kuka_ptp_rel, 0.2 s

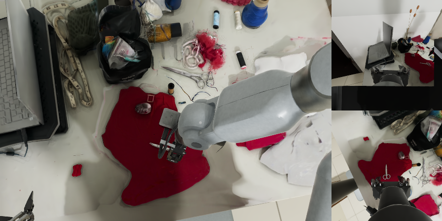R joints 50 68 -119 114 114 -24 13, 363 -72 83, 8 16 -98, 89 -46 0, 82. L joints 117 -69 -73 -137 -23 34 32, 292 337 208, 78 -20 -59, -26 -97 -1, 89. Camera 159 -9 1215, 25 -5 -97, -18 -98 0

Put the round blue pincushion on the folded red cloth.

R: PTP_REL {A1 0.05, A2 -0.16, A3 -0.09, A4 0.00, A5 -0.04, A6 0.01, A7 -0.03}
R: GRIP(83.2)
